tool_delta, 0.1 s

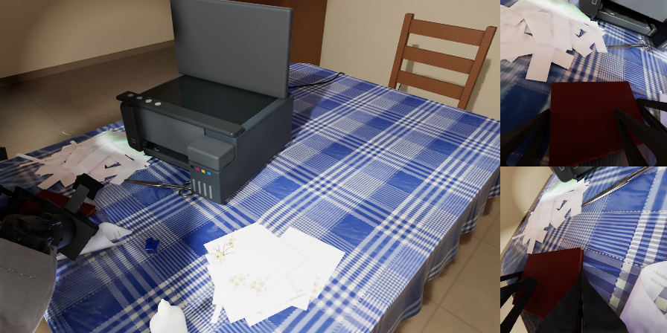R -335 490 509, -7 57 82, 84 47 -26, 0. L -448 479 549, 54 62 57, 83 -26 -50, 90. Camera 504, 0 57 82, 100 0 0

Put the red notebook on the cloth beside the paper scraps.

R503513488498498499500 L506484492502499503499
